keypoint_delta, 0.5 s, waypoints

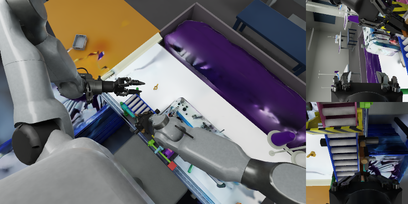R -75 895 258, -41 81 43, -71 1 -70, 8. L -52 818 368, 95 30 10, -28 95 -16, 65. Camera 1086, 0 94 34, 100 0 0

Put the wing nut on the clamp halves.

R500500500495500495506500506 L580479555446555472467598561
